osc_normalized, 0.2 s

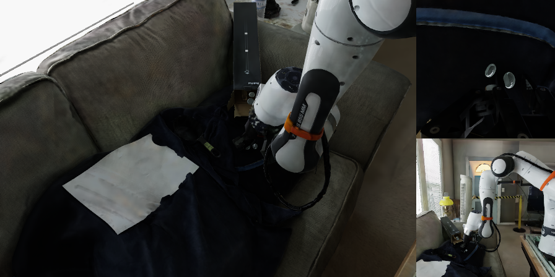R 573 -138 83, 33 -10 -94, 20 98 -3, 26. Camera 213 398 818, 46 -48 -74, -72 -69 0

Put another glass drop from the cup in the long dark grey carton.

[0.005, -0.006, 0.001, 0.009, 0.002, 0.010, 0.99]
